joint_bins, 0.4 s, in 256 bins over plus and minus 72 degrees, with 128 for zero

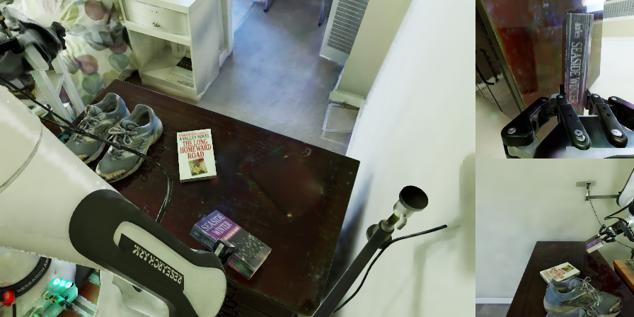R joints -75 5 1 -157 99 135 -66, 230 -358 103, 76 -13 -64, 63 -12 77, 29. Camera 26 -483 806, 51 27 -82, 47 -88 0

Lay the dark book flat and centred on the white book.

129 128 127 128 128 128 128 0
